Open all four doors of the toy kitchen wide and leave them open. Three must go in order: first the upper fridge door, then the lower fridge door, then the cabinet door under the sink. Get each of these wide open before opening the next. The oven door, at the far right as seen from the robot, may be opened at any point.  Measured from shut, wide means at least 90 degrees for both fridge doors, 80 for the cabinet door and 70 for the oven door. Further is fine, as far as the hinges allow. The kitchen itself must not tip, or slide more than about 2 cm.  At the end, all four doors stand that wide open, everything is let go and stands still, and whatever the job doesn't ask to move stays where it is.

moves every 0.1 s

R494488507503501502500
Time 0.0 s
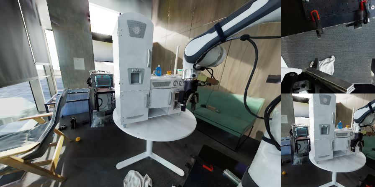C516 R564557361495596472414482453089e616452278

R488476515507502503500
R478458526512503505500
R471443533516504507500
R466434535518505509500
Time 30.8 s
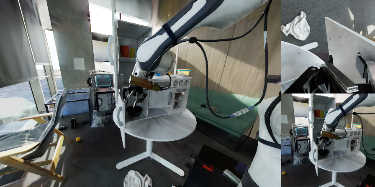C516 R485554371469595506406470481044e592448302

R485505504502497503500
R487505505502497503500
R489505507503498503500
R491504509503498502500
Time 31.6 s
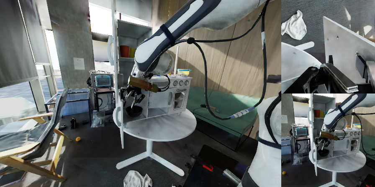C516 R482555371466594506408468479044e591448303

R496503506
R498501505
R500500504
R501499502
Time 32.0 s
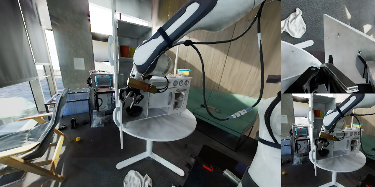C516 R481556372466594507408468478044e589448303

R502499501
hold
hold
hold
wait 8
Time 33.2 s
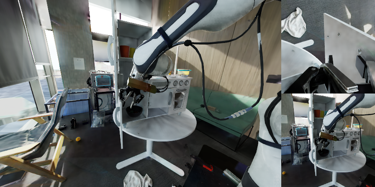C516 R481556372466594508408468478044e590448303

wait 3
R515496503500501499500
R529493508501501498500
R541491514501501497500
R548490516501501496500
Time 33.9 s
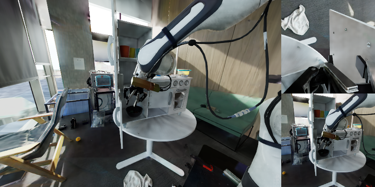C516 R487554376467594510407470478044e593448302

R550490517501500495500
R548492519501499495500
R545493520500499496500
R543495522500499496500
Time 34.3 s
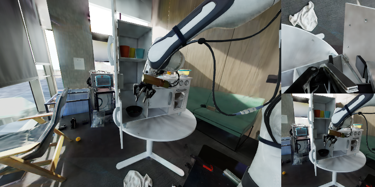C516 R500551384471595513406474479044e598448299

R542496524500499496500
R541497524500499496500
R541497525500498496500
R529498515499498497500
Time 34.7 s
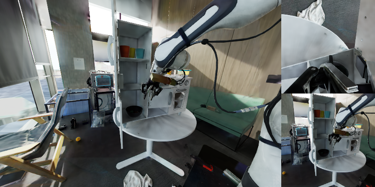C516 R512550393474595515405478479044e601448298

R529497516499498497500
R530496518500498497500
R535495523500499496500
R538495527500499496500
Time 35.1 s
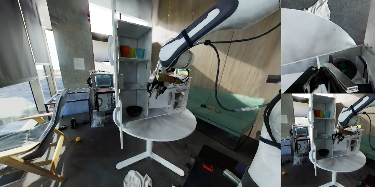C516 R522549399477596517404480479044e603448298

R539494529500499496500
R538493530500499496500
R526495520499498496500
R526495521499498496500
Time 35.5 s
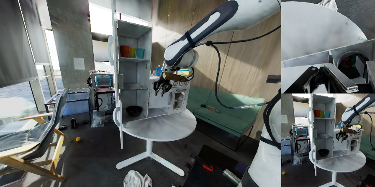C516 R533548407479596519404483480044e604448298

R527496523499498496500
R533496528500499496500
R537496532500499495500
R538497534500499495500
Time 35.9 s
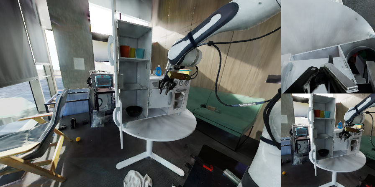C516 R543546414482596521403486480044e604448299

R537498535500499494500
R524500526499499495500
R524500526499499495500
R526499528499499495500
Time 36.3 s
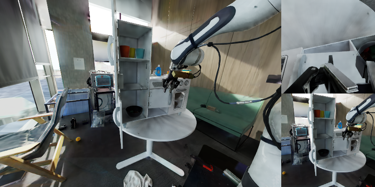C516 R552545421485596523403490480044e604448301

R533498533499499495500
R536501537499499494500
R536504539500499494500
R534508540500499494500
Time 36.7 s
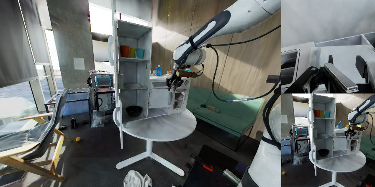C516 R563544430489596525402493481044e602448305

R527517541499499494500
R521525543500499495500
R514529543500499496500
R507525536
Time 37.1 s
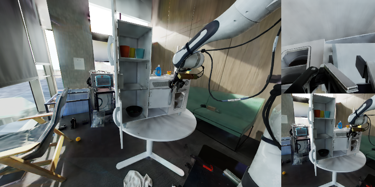C516 R571549438493597524402498481044e598449312

R501524532
R497522528
R495520526
R496519523
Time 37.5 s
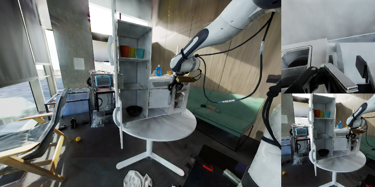C516 R571556443494597524402499481044e593451318

R496517521
R497514519
R497512518
R497511518
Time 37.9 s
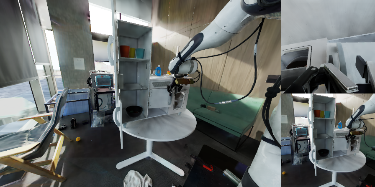C516 R571559446495597524402499481044e591452322

R496511517
R496511517
R496508515
R496506513
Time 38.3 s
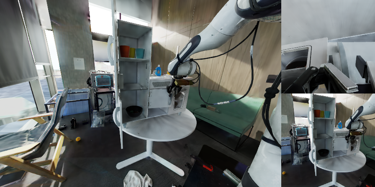C516 R571561447495597524402499481044e590453324

R496504512
R496503511
R496503511
R496503511
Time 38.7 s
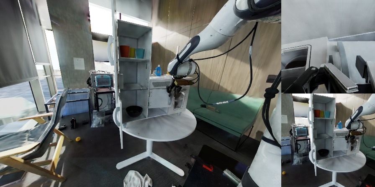C516 R571561448494597524402499480044e589453325

R497503509
R498503507
R500502504
hold
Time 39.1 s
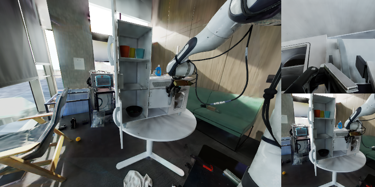C516 R570563450494597525402499480044e588454326

hold
R501498499
R500498498
R500499498
R500499498
R500499498
R500499498
R500499498
R500499497
R500499497
R499499497
R499499497
R499499497
R499500497
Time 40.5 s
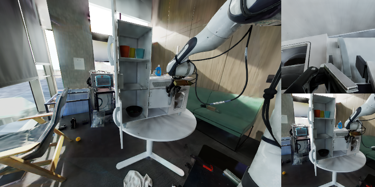C516 R570562451494597525402499480044e588454327

R500500497
R500501497
R500501498
hold
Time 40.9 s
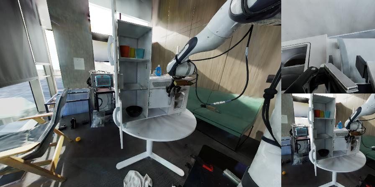C516 R570562450494597525402499480044e588454326

hold
hold
hold
R500500500500500500460
R500500500500500500460
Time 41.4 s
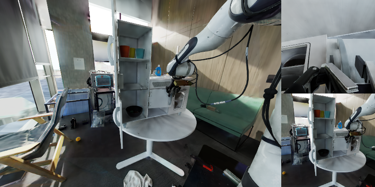C516 R570562450494597525402499480036e588454326

R500500500500500500460
R500500500500500500469
R500500500500500500479
R499500500500500500487
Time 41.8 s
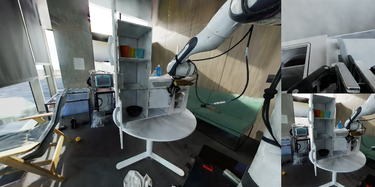C516 R571562450494597525402499480013e588454326

R499500500500500500487
R499500500500500500487
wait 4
R500500492500505500490
R500500484500509500490
R500500470500517500490
R499500459500523500490
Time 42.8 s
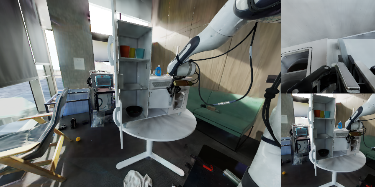C516 R571562446497597524401499489013e590453323

R496499452501527500490
R493499449502529501490
R488499449502529501490
R485499450502529501490
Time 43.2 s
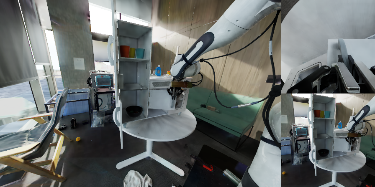C516 R570562432504597524401500516013e596450314

R481499451502530501490
R478498451501530501490
R474498454501530501490
R472498456501530500490
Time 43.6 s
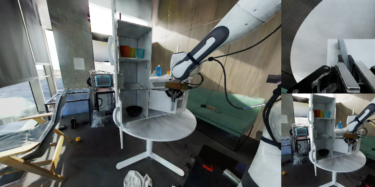C516 R564563418510597522410499544013e600448306

R469498460501530500490
R467498463501529499490
R465498467502529499490
R464498470502529499490
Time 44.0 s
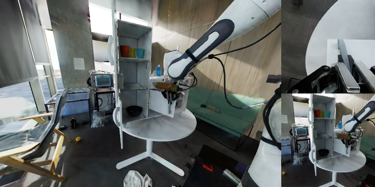C516 R553563406516597519427499568013e599448302

R465498475501528499490
R468498480500525499490
R473497485499522498490
R483497491498516498490
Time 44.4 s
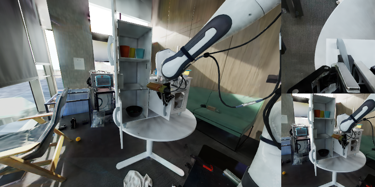C516 R543563399518597517443496582013e597448302

R486497494498514498490
R488497495498513498490
R488497496498513498490
R489497496498513498490
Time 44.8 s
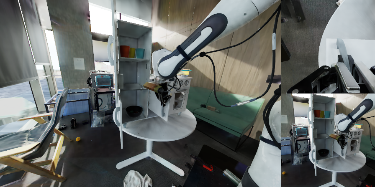C516 R540563397520597515450496587013e595448303

R490497497498512498490
R491497497498512498490
R491497497498511498490
R491497497498511498490
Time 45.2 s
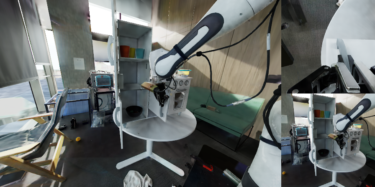C516 R537563396521597514456496590013e594448304

R494497498498510498490
R496497499498508498531
R499497500498507498531
R500497500498506498531
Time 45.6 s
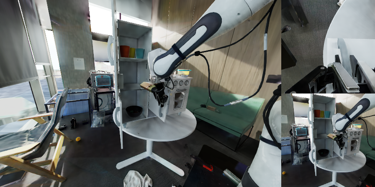C516 R536563396522597513459497591027e593448305

R498498501498505498522
R498499502499505499512
R497500503499504499500
R498501503
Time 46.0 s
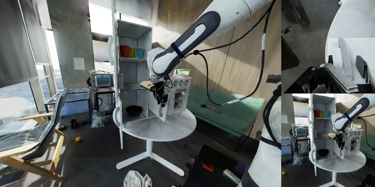C516 R535561395523597511463498593044e592448305

R499502503
R500502502
R501501502
hold
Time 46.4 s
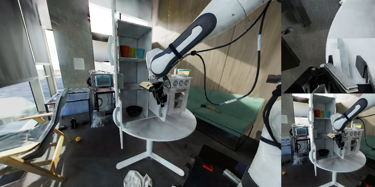C516 R535562396524597510464499593044e591449306

hold
hold
hold
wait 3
R496485497501499501500
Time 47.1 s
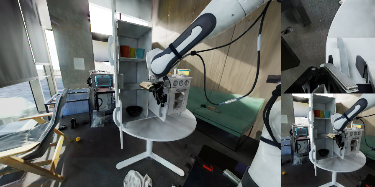C516 R535562396524597510464499593044e591449306

R491470495503499502500
R485449493505499503500
R482433490507499504500
R492427497509498508500
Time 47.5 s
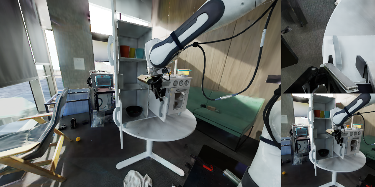C516 R531549396521597515462493592044e595448301

R503428504511497512500
R520451513511496514500
R534474519509495514500
R541494524509494515500
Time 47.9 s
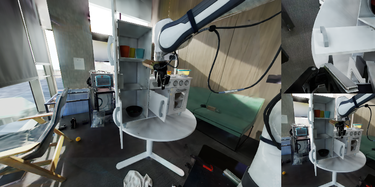C516 R535531400509596526463479590044e604448292

R532506518506494512500
R530510517506494512500
R528509518507493512500
R532509521508493514500
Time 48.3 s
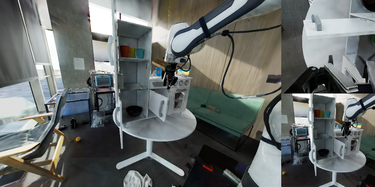C516 R546533408498595531463470588044e610449288

R527507516507494512500
R528507516508494512500
R528506518509494512500
R531507521509493513500
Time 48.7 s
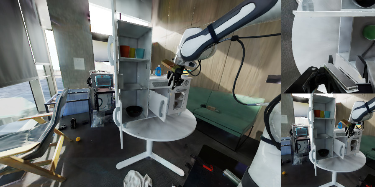C516 R555534415487592537464461585044e615450286

R526506516507494510500
R527506516508495510495
R526506518509495510495
R529507521510495511500
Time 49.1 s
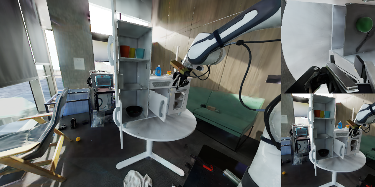C516 R566535422479588543466452581039e618451286

R522506516509495509500
R522506517509496508500
R522505518510496508500
R526506522511496509500
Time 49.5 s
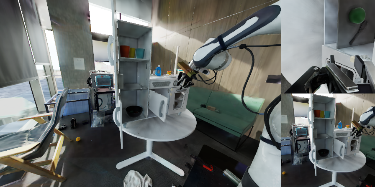C516 R576535429472582549468444576039e622452288

R520506517509497507500
R521507518510498506500
R522506520511499505500
R527506524513499505500
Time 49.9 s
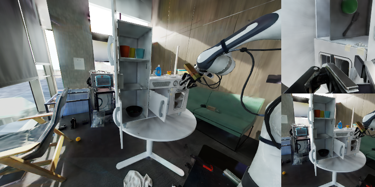C516 R586536435468576556472436571039e627453292

R521507519511499504500
R522507520511500502500
R524504522513502501500
R528504526514503500500
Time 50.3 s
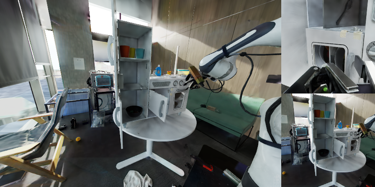C516 R595538442468569565475428565039e631455296

R522504521512502500500
R521507525511503500500
R521508530512503500500
R522509534513503499500
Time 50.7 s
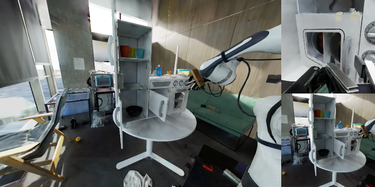C516 R604540449472562573478422559039e635457302

R517508529511502499500
R508510528508501499500
R502510526506500500500
R498510525506500500500
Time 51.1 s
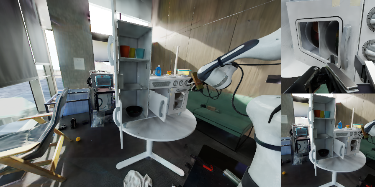C516 R609543456475558577479419555039e638460310

R497509523505500500500
R497508519505500500500
R497507516504499499500
R497507514504499499500
